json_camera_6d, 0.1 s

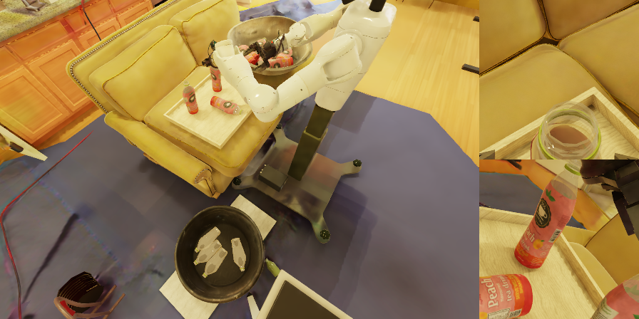R 44 -518 1158, -88 47 7, -47 -88 5, 84. L -138 -532 1173, -27 -31 91, 93 -31 17, 55. Camera 1127, -2 -52 -85
{"right": {"position": [0.044, -0.518, 1.158], "rotation": [-0.084, -0.010, -0.996, -0.466, -0.884, 0.049], "gripper": 0.084}, "left": {"position": [-0.138, -0.532, 1.173], "rotation": [-0.233, -0.899, -0.372, 0.934, -0.313, 0.170], "gripper": 0.055}}

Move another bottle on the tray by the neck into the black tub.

{"right": {"position": [0.044, -0.518, 1.158], "rotation": [-0.085, -0.011, -0.996, -0.466, -0.883, 0.049], "gripper": 0.085}, "left": {"position": [-0.145, -0.542, 1.195], "rotation": [-0.236, -0.898, -0.371, 0.935, -0.314, 0.167], "gripper": 0.056}}
